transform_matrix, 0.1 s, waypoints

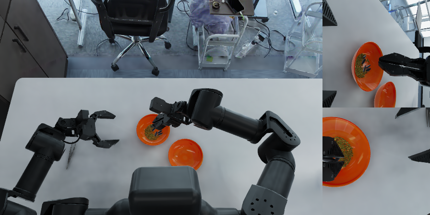R 418 15 75, 9 49 -87, 98 -21 -1, 7. L 401 175 63, 17 -85 -50, -98 -19 0, 108. Camera 11 3 1150, 41 -1 -91, -2 -100 0
right matrix: 0.188 0.978 0.092 0.418 0.849 -0.209 0.486 0.015 0.494 -0.014 -0.869 0.075; gripper: 0.007
left matrix: 0.099 -0.981 0.167 0.401 -0.491 -0.194 -0.849 0.175 0.865 0.003 -0.501 0.063; gripper: 0.108

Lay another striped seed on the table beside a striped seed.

right matrix: 0.009 1.000 0.003 0.417 0.879 -0.010 0.476 -0.014 0.476 -0.002 -0.879 0.089; gripper: 0.003
left matrix: 0.095 -0.981 0.169 0.402 -0.492 -0.194 -0.849 0.175 0.866 -0.003 -0.501 0.064
